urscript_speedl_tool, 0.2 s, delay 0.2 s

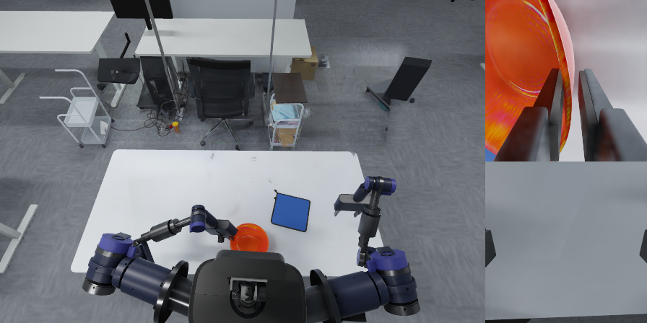R 511 1232 525, 1 100 -1, 100 -1 -6, 90. L -66 1316 432, 43 90 -10, -87 44 21, 9. Camera 1397, 0 82 57, 100 1 0

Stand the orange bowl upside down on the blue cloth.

speedl(in_tool([0.000, 0.000, 0.000, 0.00, 0.00, 0.00]), a=5) # right
rq_move(3) # right
speedl(in_tool([0.002, -0.028, -0.056, 0.00, 0.00, 0.00]), a=5) # left
rq_move(255) # left
